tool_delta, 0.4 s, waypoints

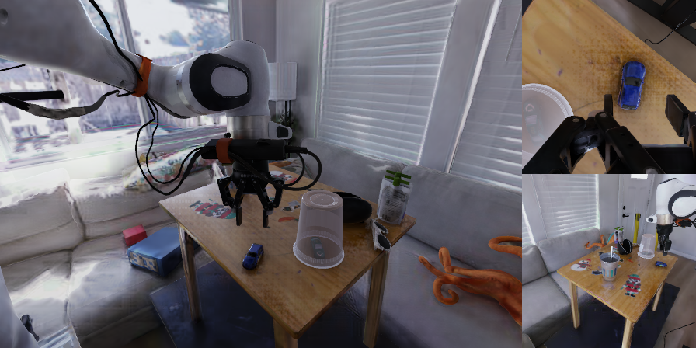R -25 300 458, 0 98 -21, -98 5 21, 54. Camera 399, -1 39 92, 100 2 0

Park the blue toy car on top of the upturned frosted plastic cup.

R501502535493476510501
